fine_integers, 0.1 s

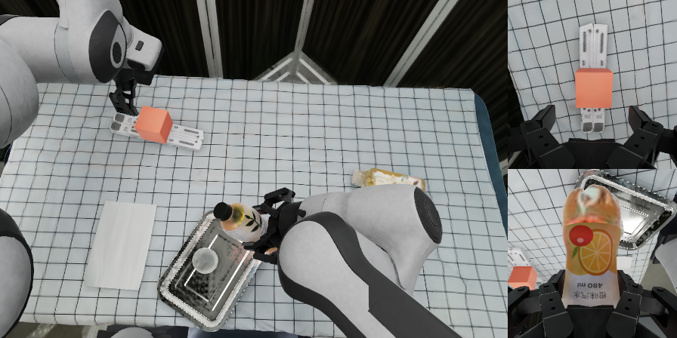R 284 -2 220, 4 63 -78, -99 11 3, 57. L 582 290 185, 0 0 -100, -99 15 0, 85. Camera 167 0 845, 36 1 -93, 8 -100 2
28440,-237,21951,-17113,19316,6437,5712,58207,28968,18468,-20462,23834,30,8458

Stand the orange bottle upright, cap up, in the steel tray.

22817,4499,23442,-18495,14805,9626,1729,58190,28959,18460,-20470,23838,42,8500
